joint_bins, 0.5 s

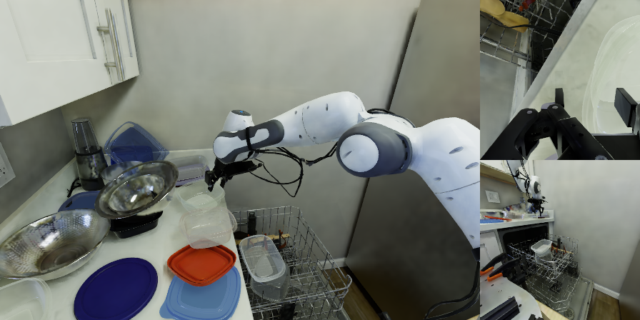R joints 23 48 4 -70 6 136 -1, 742 375 44, 21 22 -95, -41 90 12, 56. Camera -81 528 551, 87 -27 -42, -29 -96 2

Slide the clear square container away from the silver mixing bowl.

128 128 128 129 128 126 127 1
